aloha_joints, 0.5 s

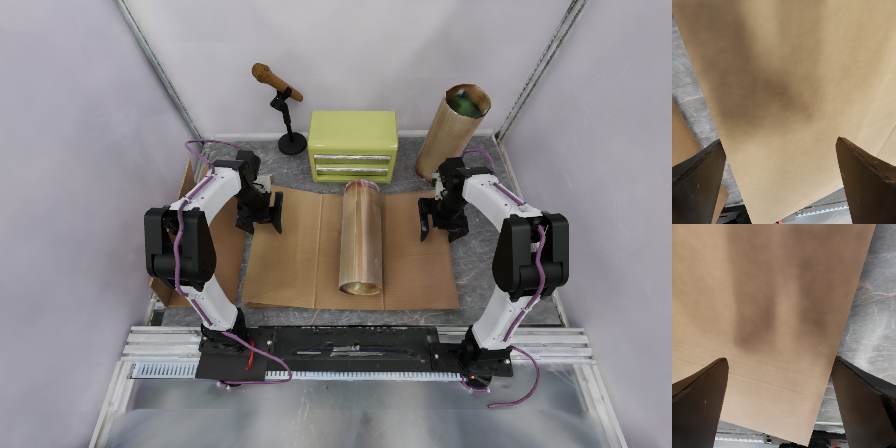R joints 9 109 81 -58 -4 8, 324 -232 56, 6 9 -99, 3 -100 -8, 77. L joints -2 102 76 -59 8 -4, 308 272 74, 8 -14 -99, 4 -99 14, 79. Camera -98 6 853, 49 7 -87, 8 -100 -3
[-0.031, 1.785, 1.331, -1.033, 0.131, -0.075, 0.94, 0.155, 1.903, 1.407, -1.007, -0.064, 0.141, 0.91]

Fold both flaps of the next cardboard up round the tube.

[0.001, 1.758, 1.383, -1.101, 0.165, -0.046, 0.94, 0.117, 1.837, 1.477, -1.106, -0.152, 0.102, 0.91]
